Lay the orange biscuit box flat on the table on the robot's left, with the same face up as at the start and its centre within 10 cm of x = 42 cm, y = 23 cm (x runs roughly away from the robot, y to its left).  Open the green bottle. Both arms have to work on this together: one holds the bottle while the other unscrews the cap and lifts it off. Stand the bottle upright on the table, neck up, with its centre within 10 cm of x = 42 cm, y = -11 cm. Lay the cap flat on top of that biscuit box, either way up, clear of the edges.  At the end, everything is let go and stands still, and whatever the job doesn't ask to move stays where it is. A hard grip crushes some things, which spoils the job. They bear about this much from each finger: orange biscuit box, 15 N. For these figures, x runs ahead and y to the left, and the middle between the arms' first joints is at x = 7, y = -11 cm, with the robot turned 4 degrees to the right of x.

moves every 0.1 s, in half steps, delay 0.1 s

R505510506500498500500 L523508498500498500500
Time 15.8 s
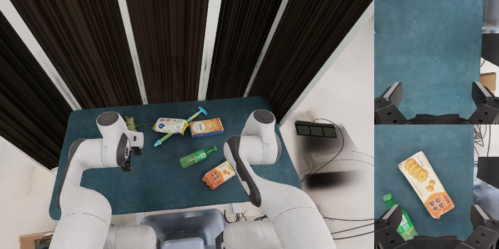C556 R563729358499600502504502400085e566645239 L436728353501600501507501400085e442645234

R511522514500494500500 L544516497500496500500
R519540526500490500490 L578530495500490500490
R525548532500488500490 L594536494500486500490
R529554536499482499484 L612542493500484500486
R530558538499480499492 L619544495500480500492
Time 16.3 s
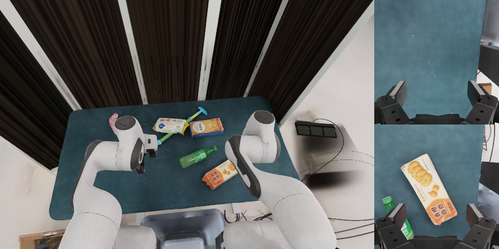C556 R567739363500600501514501401073e567642248 L455735351501600500516500401072e443644235

R531562542500478500486 L625546495500478500487
R531560542500476500492 L622546495500478500492
R530558540500476500486 L622546495500478500487
R527558540499476499492 L622546495500476500492
R526562539499476499488 L623546496500476500489
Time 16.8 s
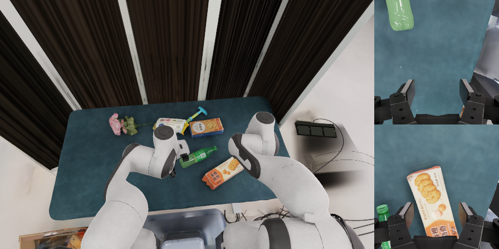C556 R574754373500600501535501406051e568638267 L486747349500600500536500407050e446641245

R527562538499476499494 L623546494500478500494
R526564536500478500500 L619556495500480500500
R526564533500480500500 L615564496500482500500
R520568530500484500500 L598582499499484501500
R519568529500488500500 L588594500499486501500
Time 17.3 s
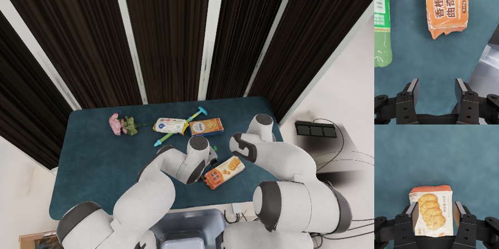C556 R580769380501600500551500414045e569638285 L513760346500600500551500414044e453638264

R513562523501494501500 L558596503500494500500
R509554516 L537592504
R504540507 L510568507
R501530504 L507552504
R500516503 L504522504
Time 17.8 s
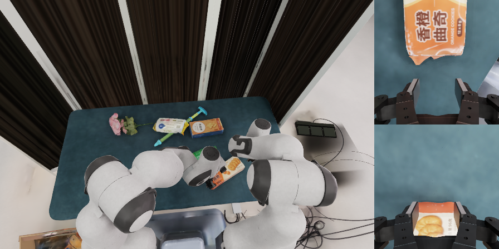C556 R583783384500600500554500416045e568641300 L524783346500600499554499416044e455642293

R500506503 L504506502
hold
hold
hold
hold
R501510501499500501475 L500510500500498500475
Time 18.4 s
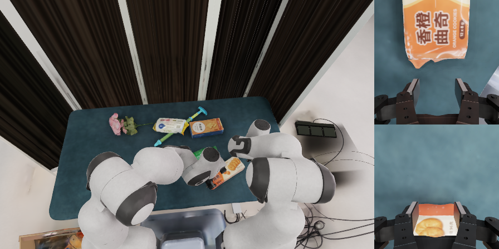C556 R583784384500600500554500416045e568641302 L524784347500600500554500416044e456643297

R501520501499500501475 L501518501500500500475
R501534501500500500478 L501534501500500500480
R500540503501500499488 L503542503500500500490
R499546501 L503548503
R501550501 L504552502
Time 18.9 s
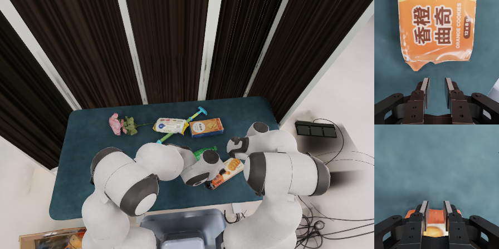C556 R583791384500600500554500416020e568644307 L524790347499600500554500416020e457645302

R497536500 L510538507
R492522497 L518524513
R487504495 L522506518
R489500494 L518502510
R492498494 L511502506
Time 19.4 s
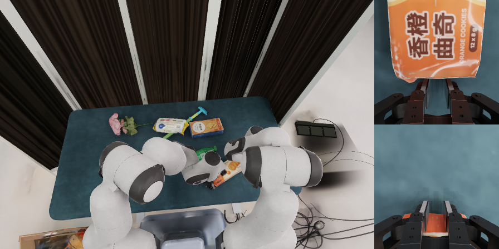C556 R581798383500600500554500416020e567646313 L528797349499600500554500416020e459650310

R493496496 L510502507
R496498496 L507502504
R497498497 L506502503
R497500497 L504502502
L503502503
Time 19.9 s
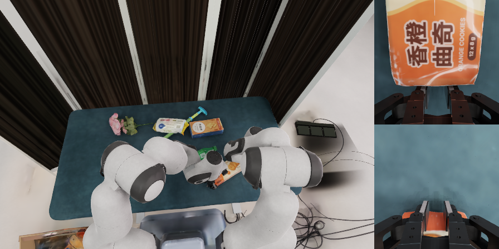C556 R581797383500600500554500416020e567646313 L528797349499600500554500416020e460650311

L504502502
L504502502
L504502502
L503502503
R497486497 L506488503
R497474497 L506476503
R497452494 L506452503
R497444494 L503434503
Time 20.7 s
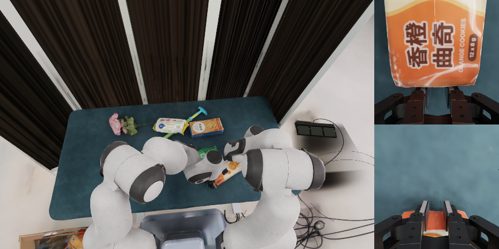C556 R581792383500600501554501416020e567644307 L529793350499600500554500416020e459648307

R495426494 L500416500
R492416494 L500408500
R459418489 L465412498
R428428482497502500500 L431422494500504497500
R393468477497506500500 L394460493500506497500
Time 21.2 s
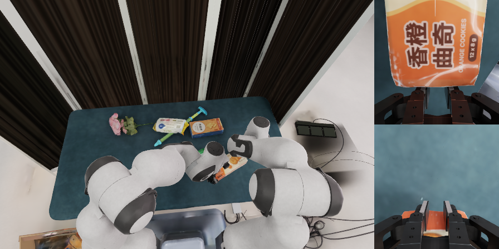C556 R574772382500600501554501416020e567638291 L521773349499600499553500415020e455641287

R387496477497506500500 L388488493500506497500
R387514477499506501500 L390506491500506497500
R387508480499508501500 L390504497502508496500
R387504480499508501500 L391498495503508497500
R389504478499508501500 L393500494501508499500
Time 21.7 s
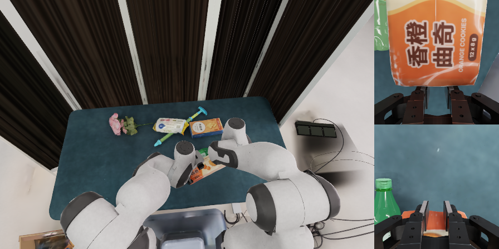C556 R549772377501600500549500413020e564638286 L494772348499600499549500413020e453638266

R389504478501508501500 L391502495501508499500
R387506480501510501500 L390502497501508499500
R386506481499510501500 L388500498501508499500
R386506481499508501500 L388500498501510499500
R386506481499508501500 L390500500501510499500
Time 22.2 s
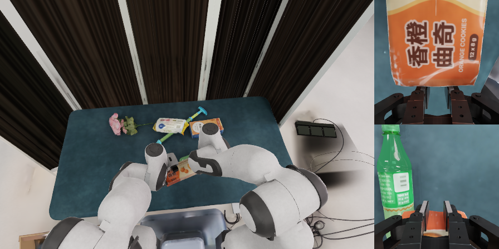C556 R519773371501600500541500409020e558638288 L462773346499600499541500409020e449638256

R387506480499508501500 L390502497501508499500
R386506481499508501500 L390502497501508499500
R384504483500508500500 L390502497501510499500
R384504483500508500500 L388502495500508500500
R383504481500508500500 L388504495500508500500
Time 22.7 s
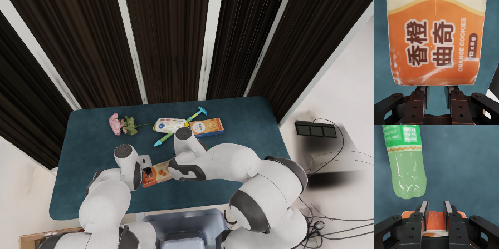C556 R494774366500600500535500406020e551640293 L435774345500600500535500406020e447638255

R383506484499508501500 L390506497500508500500
R382506485500506500500 L390506497500508500500
R383514487500506500500 L391514493500506500500
R383524487 L393524491500506500500
R407548492 L418550492
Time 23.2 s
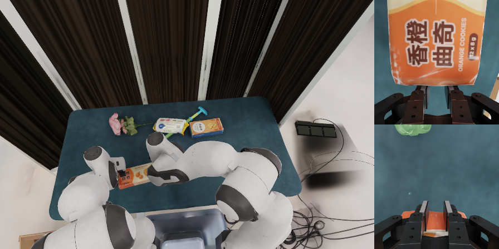C556 R466776360501600500529500404020e541645302 L406776344500600500529500404020e442637264

R429566498 L441568495
R463570505 L475572499
R474564508 L487564498
R487546507 L500546500
R491538505 L503538500
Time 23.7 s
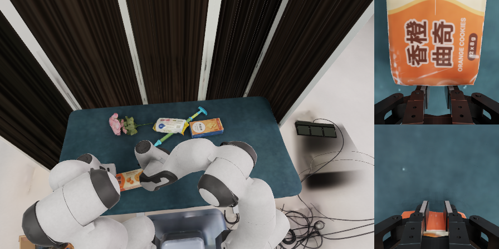C556 R454793359501600500529499404020e530655312 L394793342499600500528500404020e430639285

R493528504 L506528500
R493522504 L506522500
R494510505 L506512500
R494504505 L506504500
R494500505 L507500499
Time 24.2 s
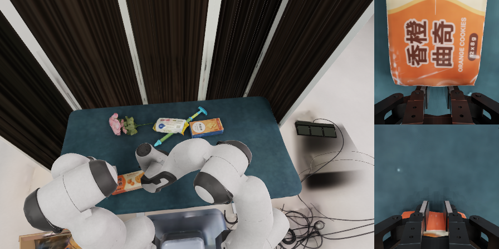C556 R453797359501600500529500404020e528657314 L393797343499600500528501404020e427641291

R494500505 L507500499
R494502505 L507500499
R496502504 L507500499
R494502503 L506500497
R494500500 L506500497
R494500500 L506500497
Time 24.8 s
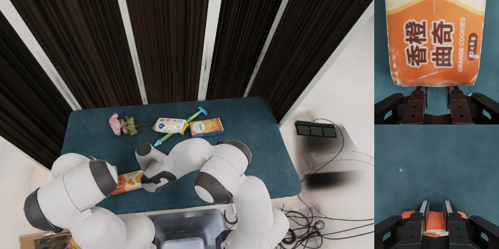C556 R453797360501600500529500404020e528657314 L393797343499600500528501404020e427641291

R496500498 L506500497
R496500498 L506500497
R506500503 L495500494
R517500506 L485500492
R518476505 L485482492
R518448505 L487462495
R514410503 L494434497
R517394500 L496420493
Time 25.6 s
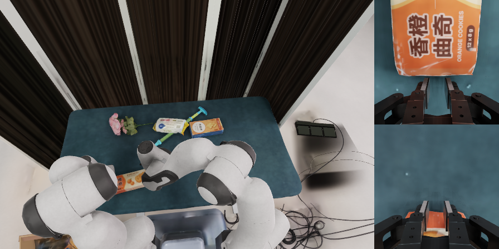C556 R455788361500600501529501404020e533653310 L391790343500600501528501404020e431639283

R541384511497498500518 L495408491
R557382520497496500518 L496402493
R591408535497494500537 L504398496499506499507
R609436543497492500528 L511400500497512500507
R626480552497490500540 L527406505497526500517
